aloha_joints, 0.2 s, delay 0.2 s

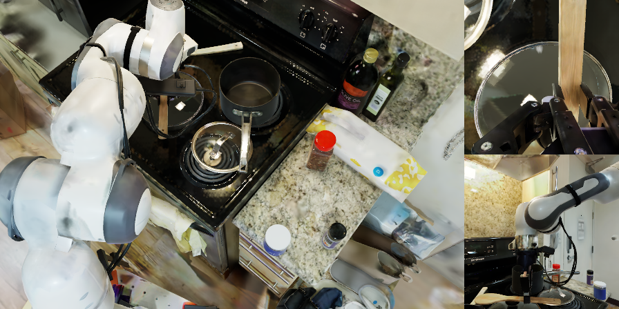R joints 3 15 12 -105 7 115 -15, 574 177 78, -13 14 -98, -45 88 18, 22. Camera 77 -267 1003, 40 19 -89, 40 -92 -1
[0.050, 0.266, 0.205, -1.827, 0.123, 2.001, -0.258, 0.25]

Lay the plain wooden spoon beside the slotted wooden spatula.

[0.063, 0.323, 0.197, -1.666, 0.115, 1.916, -0.121, 0.00]
